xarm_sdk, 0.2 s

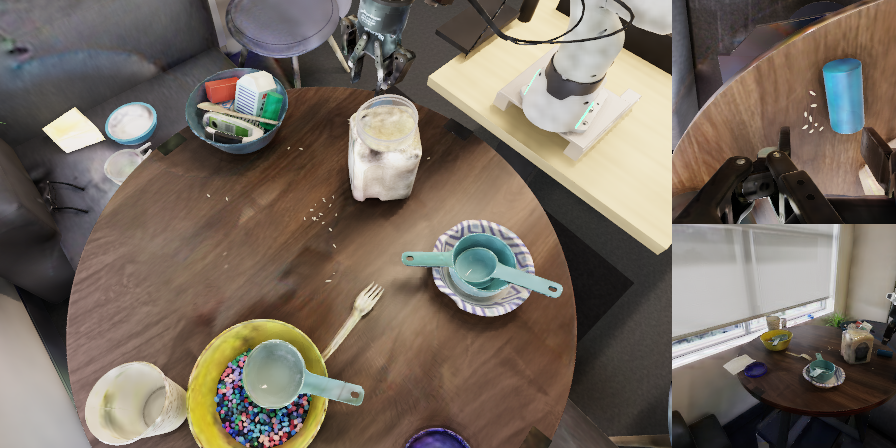R 475 -181 70, 21 2 -98, -5 100 1, 53. Camera 886 207 626, -30 -35 -89, -74 67 -1
arm.set_servo_cartesian([474.6, -181.0, 70.1, 179.6, 12.2, -177.1])
arm.set_gripper_position(515)

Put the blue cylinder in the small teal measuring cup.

arm.set_servo_cartesian([456.0, -168.6, 63.0, 180.0, 14.8, -171.9])
arm.set_gripper_position(508)
